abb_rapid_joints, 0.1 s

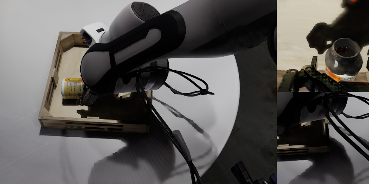R joints -26 48 34 -111 7 168 -66, 685 129 24, 29 41 -86, -82 57 0, 87. Camera 160 278 806, 47 -30 -83, -54 -84 0
MoveAbsJ [-26.1,47.8,34.2,-111.2,7.2,167.9,-65.8], vmax, fine, tool0;
g_MoveTo 86.9;

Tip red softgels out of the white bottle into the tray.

MoveAbsJ [-26.2,47.0,34.2,-111.6,7.2,167.6,-65.6], vmax, fine, tool0;
g_MoveTo 87.5;
